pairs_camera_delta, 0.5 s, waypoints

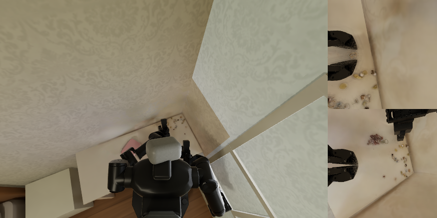R 156 326 1366, -5 -15 99, 100 -4 5, 0. L -15 165 1529, -14 -22 97, 98 -14 11, 25. Camera 1430, 2 -48 -88

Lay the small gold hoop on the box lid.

R: position x=+0 y=+0 z=+0 | L: position x=+0 y=-1 z=+1 rotation rx=+0.3 ry=+0.0 rz=-0.2 grip=-23
